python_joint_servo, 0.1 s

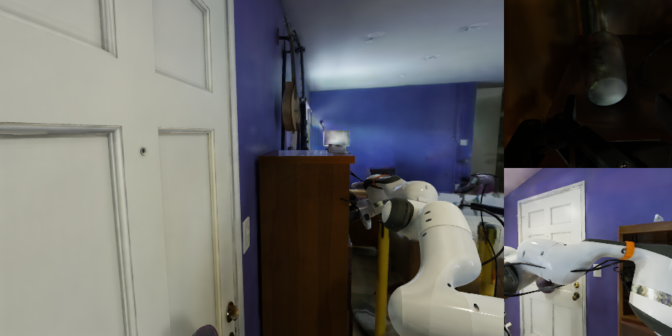R joints -85 58 19 -52 53 93 77, 650 430 -327, -40 86 -33, 92 40 -7, 78. Camera -619 115 106, 87 47 -13, 47 -88 -3
arm.servo_j([-1.481, 1.012, 0.337, -0.916, 0.929, 1.616, 1.336])
arm.gripper.move(0.078)

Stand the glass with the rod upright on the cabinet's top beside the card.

arm.servo_j([-1.457, 1.074, 0.333, -0.809, 0.904, 1.572, 1.371])
